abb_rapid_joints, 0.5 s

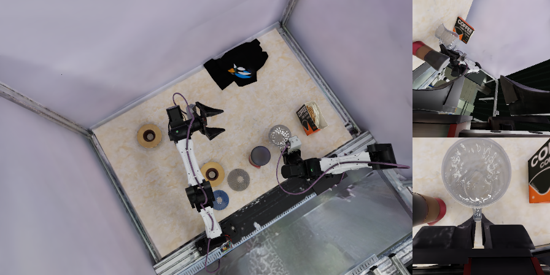R joints 65 62 22 -30 50 66, 171 -188 38, 76 -13 -63, -17 -99 -1, 13. L joints -13 132 124 -57 77 -63, 421 30 256, -13 -97 -21, 58 -25 77, 91. Camera 188 241 1441, 17 -10 -98, -52 -85 0
T_ROB_R: MoveAbsJ [65.4,62.5,21.6,-30.0,49.6,66.5], vmax, fine, tool0;
T_ROB_R: g_MoveTo 13.4;
T_ROB_L: MoveAbsJ [-12.7,132.3,124.3,-56.6,76.5,-63.0], vmax, fine, tool0;
T_ROB_L: g_MoveTo 91.2;

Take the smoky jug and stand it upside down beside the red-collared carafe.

T_ROB_R: MoveAbsJ [65.4,62.5,21.6,-30.1,49.6,66.5], vmax, fine, tool0;
T_ROB_R: g_MoveTo 0.0;
T_ROB_L: MoveAbsJ [-12.7,132.4,124.8,-57.5,76.5,-62.4], vmax, fine, tool0;
T_ROB_L: g_MoveTo 91.4;
